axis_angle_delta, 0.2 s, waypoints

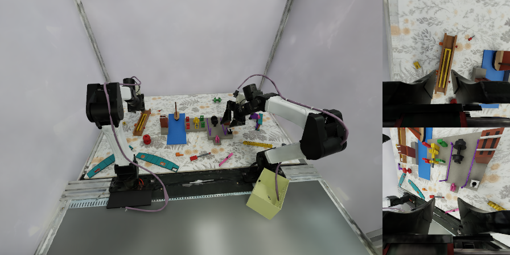R 233 -166 148, 48 52 -71, 16 -85 -51, 61. L 434 327 104, 68 2 -73, 5 -100 1, 44. Camera -381 67 707, 73 -6 -69, -8 -100 0

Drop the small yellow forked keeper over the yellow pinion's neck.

right position: 0.0 0.0 0.0; rotation: 0.38 -0.58 0.72 0.1; gripper: 6.0
left position: -1.7 3.3 -1.8; rotation: -0.05 0.07 1.00 10.6; gripper: 4.5
